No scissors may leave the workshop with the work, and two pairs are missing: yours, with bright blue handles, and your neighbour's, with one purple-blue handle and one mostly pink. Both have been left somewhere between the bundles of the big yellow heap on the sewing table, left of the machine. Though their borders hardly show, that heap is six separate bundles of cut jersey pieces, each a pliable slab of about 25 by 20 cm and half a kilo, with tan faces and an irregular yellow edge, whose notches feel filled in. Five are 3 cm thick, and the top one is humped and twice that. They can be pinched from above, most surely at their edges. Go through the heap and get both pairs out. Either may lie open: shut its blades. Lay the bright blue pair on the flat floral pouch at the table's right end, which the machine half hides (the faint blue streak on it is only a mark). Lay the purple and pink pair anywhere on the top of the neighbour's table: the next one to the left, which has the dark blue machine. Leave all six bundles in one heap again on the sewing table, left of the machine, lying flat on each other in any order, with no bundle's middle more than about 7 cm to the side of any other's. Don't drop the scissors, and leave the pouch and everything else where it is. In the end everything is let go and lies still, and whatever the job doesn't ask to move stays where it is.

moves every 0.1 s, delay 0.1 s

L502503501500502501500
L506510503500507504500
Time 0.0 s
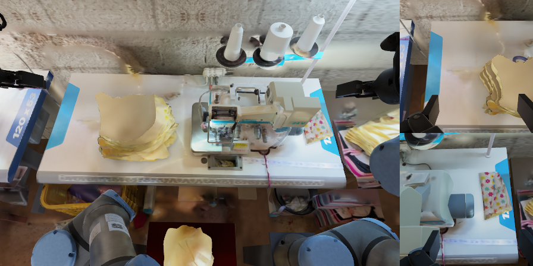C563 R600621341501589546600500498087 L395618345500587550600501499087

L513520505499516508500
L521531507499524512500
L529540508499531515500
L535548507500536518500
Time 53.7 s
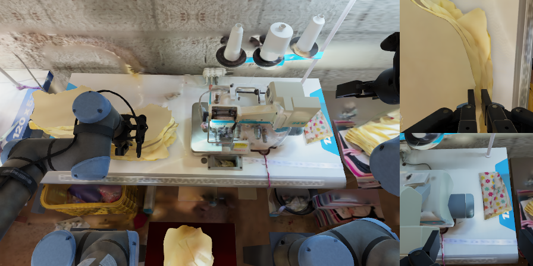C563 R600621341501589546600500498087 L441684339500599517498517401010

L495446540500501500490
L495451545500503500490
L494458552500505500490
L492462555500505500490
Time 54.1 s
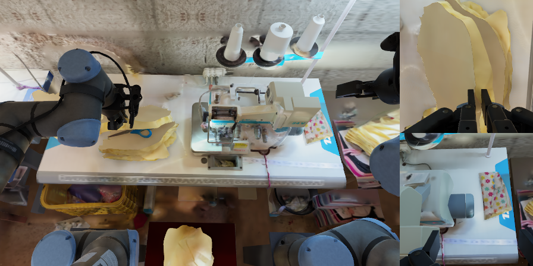C563 R600621341501589546600500498087 L439665355501599517495517402010

L494468554500505500490
L496470551500504500490
L497471548500504500490
L497470549500504500490
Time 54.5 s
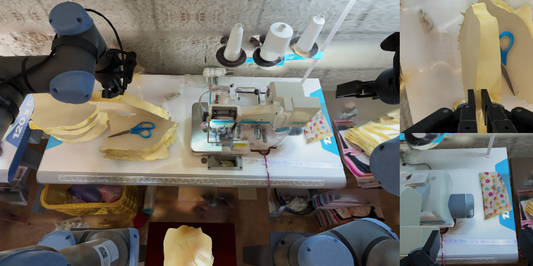C563 R600621341501589546600500498087 L437654374502599517489517402010

L497471549500505500490
L497471549500505500490
L497471549500505500490
L497471549500505500490
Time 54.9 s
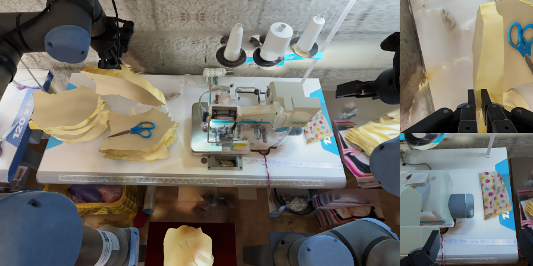C563 R600621341501589546600500498087 L436643391503599517483517403010

L497471549500505500490
L497471549500504500490
L497471549500504500490
L497471549501504500490
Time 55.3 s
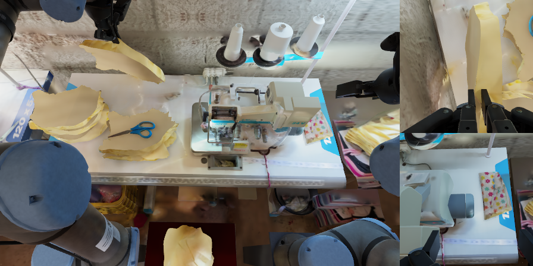C563 R600621341501589546600500498087 L435633409503599516478517404010

L498481531501503500490
L499492513
hold
hold
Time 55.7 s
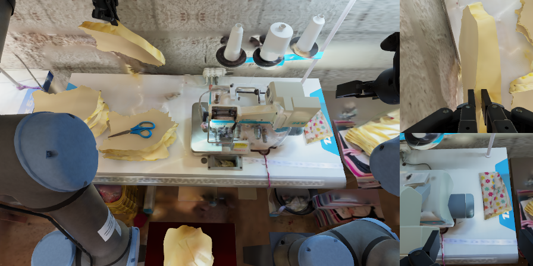C563 R600621341501589546600500498087 L434628417504599517475517405010

hold
hold
L481506506
L435522519
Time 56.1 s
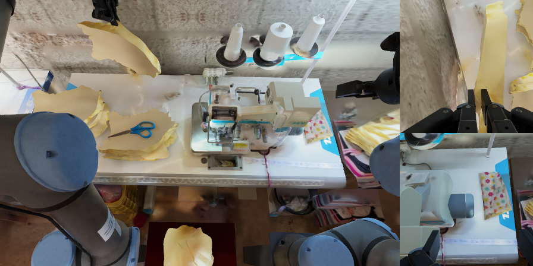C563 R600621341501589546600500498087 L434629417504598517475517405010

L376542529499500500490
L401535521
L388538512
L388539503501501499490
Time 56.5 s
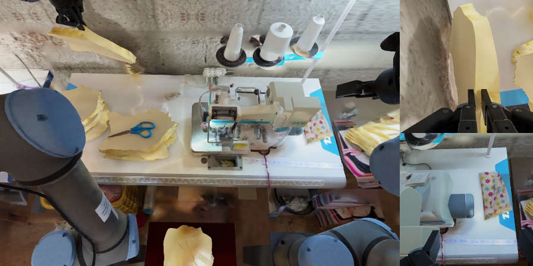C563 R600621341501589546600500498087 L400640424504599516475517405010

L400534501
L444520497
L482507499
L484506499
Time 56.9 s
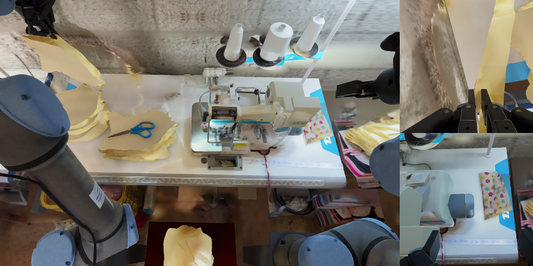C563 R600621341501589546600500498087 L368650424504598517475518405009

L501502501
L501502501
hold
L499501496
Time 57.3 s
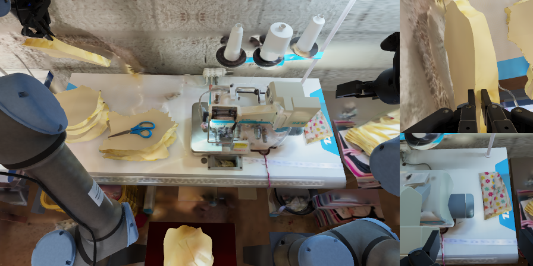C563 R600621341501589546600500498087 L368650424505598517475518405009

L493500483
L486500463
L481500445
L482504430
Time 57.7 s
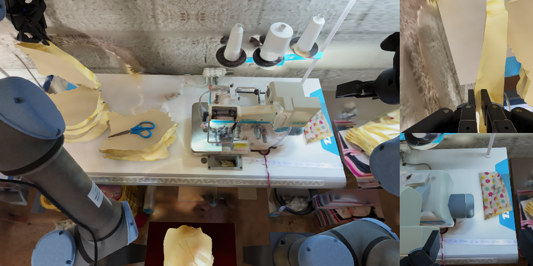C563 R600621341501589546600500498087 L365651413505599517475517405009

L485508422
L490512417
L495517418
L500520423
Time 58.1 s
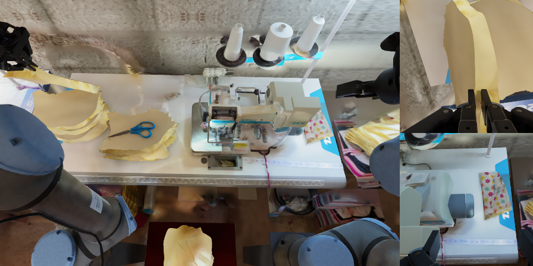C563 R600621341501589546600500498087 L361655384505598517475517405009

L504521435
L505518450
L504512469
L502505486
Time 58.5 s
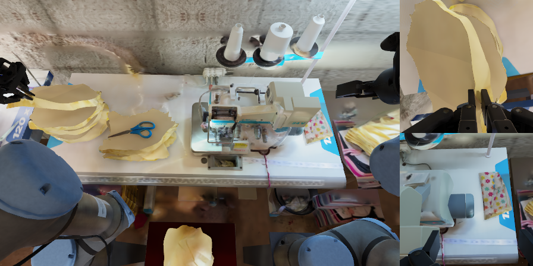C563 R600621341501589546600500498087 L362662365505598517475518405009

L501501497
hold
hold
hold
L498515497
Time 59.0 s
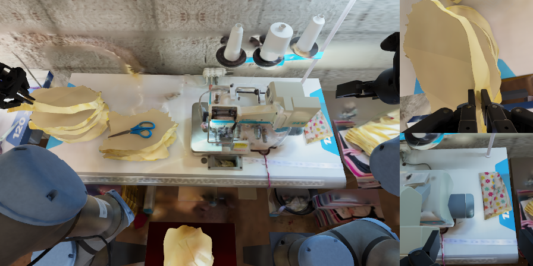C563 R600621341501589546600500498087 L362662363505598517475518405009

L496548489
L497577480
L500572479
L501539488
